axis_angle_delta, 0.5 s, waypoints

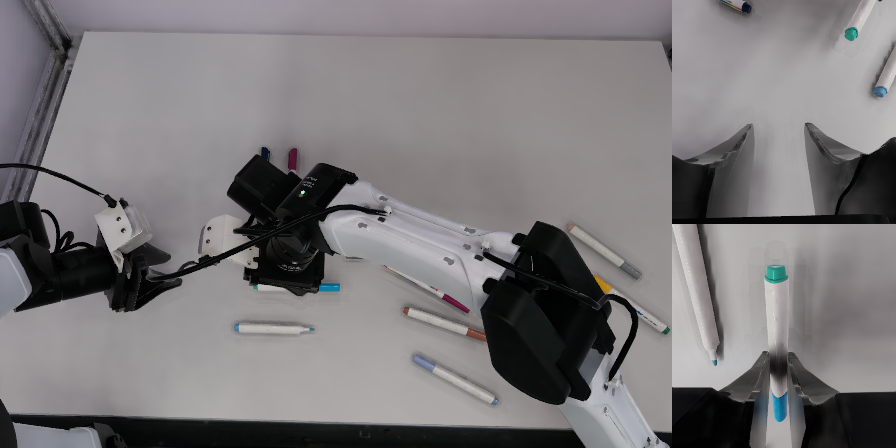R 265 106 41, -2 33 -94, 100 1 -2, 11. L 274 283 66, 45 -77 -45, -86 -51 2, 33. Camera -21 40 780, 46 1 -89, 3 -100 0

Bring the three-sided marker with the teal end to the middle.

right position: 0.1 -0.2 -1.8; rotation: -0.73 -0.27 -0.63 0.8; gripper: 0.0
left position: 0.0 0.0 0.0; gripper: 3.3
